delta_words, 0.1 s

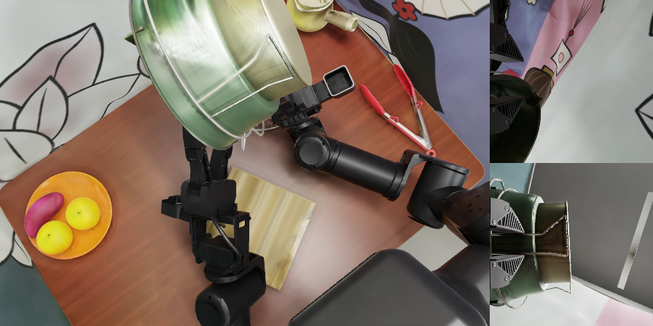R 27 548 251, -34 -93 -12, -34 0 94, 29. L -55 593 212, 3 -32 95, -56 -79 -25, 46. Camera 920, 0 98 20, 100 0 0

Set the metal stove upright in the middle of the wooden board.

R right 0 close 29 L right 9 up 9 away 9 tipaway 0 open 1
